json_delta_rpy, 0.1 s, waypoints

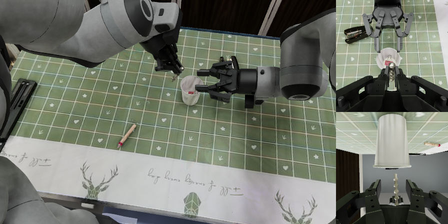R 486 -6 121, -5 98 -17, -100 -5 0, 44. L 473 71 186, 3 -47 -88, -100 -4 -2, 9. Camera 6 -5 812, 45 10 -89, 20 -98 0

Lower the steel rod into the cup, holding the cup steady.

{"right": {"position": {"x": 2.5, "y": 2.1, "z": -4.1}, "rotation": {"roll": -0.3, "pitch": 0.1, "yaw": -0.3}}, "left": {"position": {"x": 10.3, "y": -15.7, "z": 10.0}, "rotation": {"roll": -4.0, "pitch": -0.7, "yaw": -0.4}, "grip": 0.00}}
